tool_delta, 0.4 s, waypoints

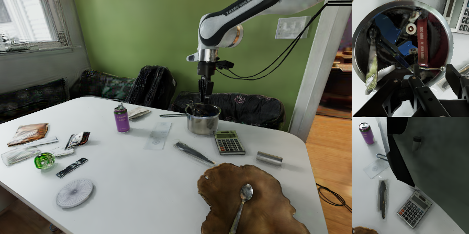R 121 280 741, -4 99 -16, 15 -15 -98, 42. Camera 441, -2 43 90, 100 4 0

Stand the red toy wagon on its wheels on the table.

R519485491496501487501
